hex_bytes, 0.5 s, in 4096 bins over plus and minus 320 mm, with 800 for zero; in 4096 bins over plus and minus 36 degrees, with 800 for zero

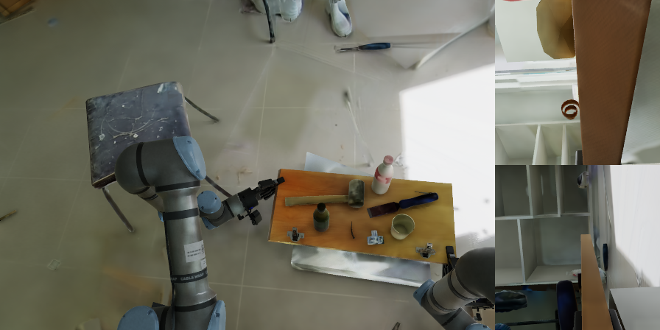R 431 1308 335, 8 0 100, -3 100 0, 18. L -95 1307 622, 90 0 44, -1 100 3, 17. Camera 1439, -15 87 47, 99 17 0

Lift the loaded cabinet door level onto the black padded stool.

80971580D7FC7ED801FF78007167FC800800800FF9
